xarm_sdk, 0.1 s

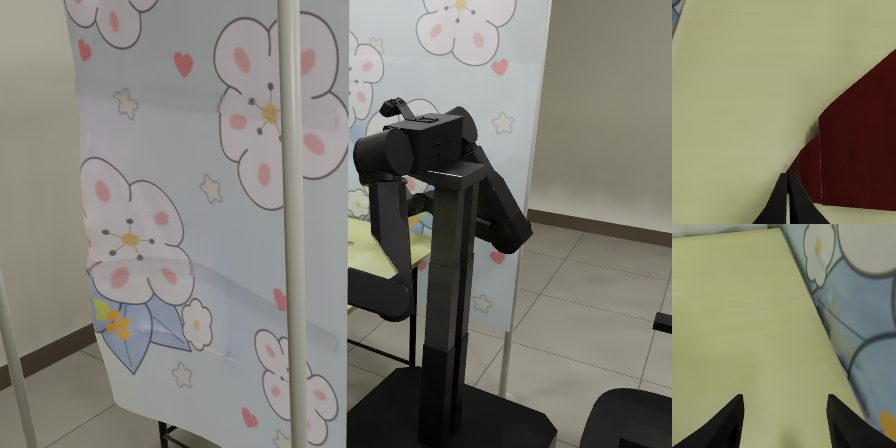R 267 -321 95, 85 -18 -49, -21 -98 0, 49. L 295 442 91, 74 2 -67, 4 -100 0, 2. Camera -757 1456 795, 55 -76 -34, -81 -59 0
right.set_servo_cartesian([266.8, -321.4, 95.4, 179.5, -60.4, -11.4])
right.set_gripper_position(418)
left.set_servo_cartesian([295.0, 441.7, 90.7, 179.6, -47.6, 2.4])
left.set_gripper_position(14)

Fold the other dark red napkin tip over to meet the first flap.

right.set_servo_cartesian([266.8, -321.4, 95.3, 179.6, -60.4, -11.6])
right.set_gripper_position(426)
left.set_servo_cartesian([297.6, 420.2, 131.3, 180.8, -48.4, 1.0])
left.set_gripper_position(0)
